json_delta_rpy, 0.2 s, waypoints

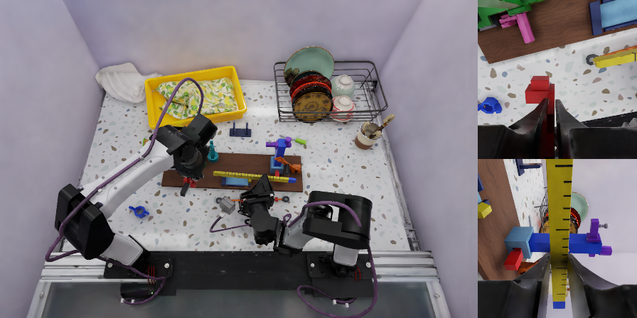R 243 -71 116, 98 17 -8, 9 -5 99, 18. L 238 137 152, 31 -5 -95, -29 -96 -5, 8. Camera -159 8 966, 49 -1 -87, 0 -100 1

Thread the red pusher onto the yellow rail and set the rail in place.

{"right": {"position": {"x": 0.0, "y": -0.3, "z": 0.0}, "rotation": {"roll": -0.1, "pitch": 0.2, "yaw": -0.1}, "grip": 0.03}, "left": {"position": {"x": 29.6, "y": -29.9, "z": 11.7}, "rotation": {"roll": -2.0, "pitch": -5.2, "yaw": 13.2}, "grip": 0.00}}
